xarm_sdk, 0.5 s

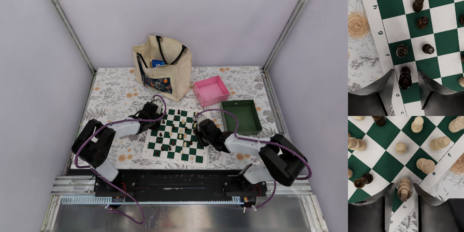R 230 -118 23, 54 32 -78, 51 -86 0, 31. L 321 131 29, 58 -21 -78, -35 -94 -1, 37. Camera -175 6 964, 50 2 -86, 0 -100 -2
right.set_servo_cartesian([230.1, -117.6, 23.0, 179.7, -38.9, 31.2])
right.set_gripper_position(301)
left.set_servo_cartesian([320.8, 131.3, 28.9, -179.5, -38.5, -20.8])
left.set_gripper_position(364)

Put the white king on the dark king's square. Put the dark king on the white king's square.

right.set_servo_cartesian([235.0, -116.3, 28.1, 180.3, -39.7, 29.0])
right.set_gripper_position(299)
left.set_servo_cartesian([321.0, 131.2, 29.1, -179.5, -38.5, -20.8])
left.set_gripper_position(361)
